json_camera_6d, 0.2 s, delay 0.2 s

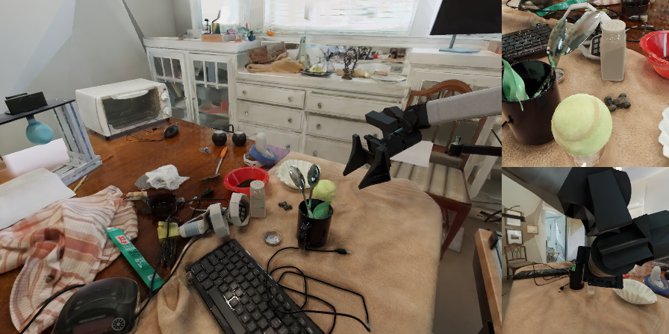R 290 33 725, -88 47 0, -23 -43 87, 74. Camera 509, 0 -86 -51
{"arm": {"position": [0.290, 0.033, 0.725], "rotation": [-0.414, -0.768, -0.488, -0.230, -0.431, 0.873], "gripper": 0.074}}

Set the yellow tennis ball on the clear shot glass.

{"arm": {"position": [0.292, 0.008, 0.710], "rotation": [-0.374, -0.767, -0.521, -0.233, -0.466, 0.854], "gripper": 0.074}}
